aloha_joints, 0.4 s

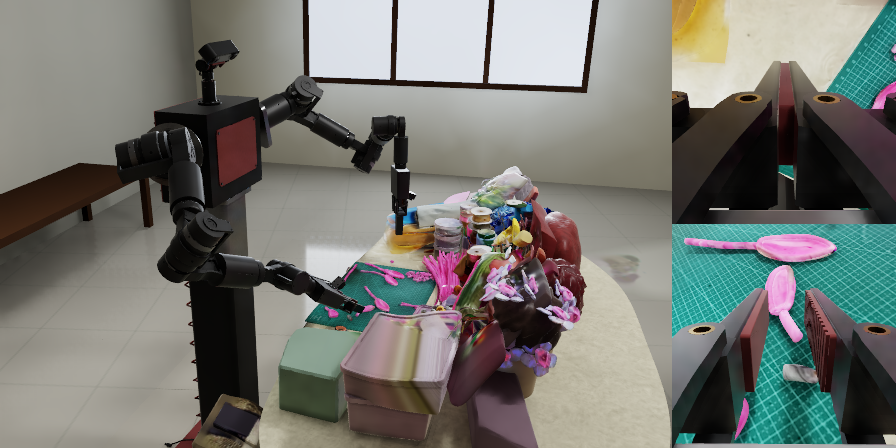R joints -70 40 42 -108 55 12 12, 422 -96 34, 33 76 -57, 84 -51 -19, 22. L joints 43 60 -61 -101 -60 110 -96, 428 343 109, 1 0 -100, 50 -87 1, 0. Camera 939 -1677 888, -32 88 -34, 94 34 0
[0.757, 1.053, -1.062, -1.763, -1.053, 1.916, -1.672, 0.00, -1.229, 0.692, 0.725, -1.885, 0.964, 0.216, 0.212, 0.26]

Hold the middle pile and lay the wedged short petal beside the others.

[0.757, 1.053, -1.062, -1.763, -1.053, 1.916, -1.672, 0.00, -1.248, 0.665, 0.804, -1.967, 0.938, 0.291, 0.268, 0.28]
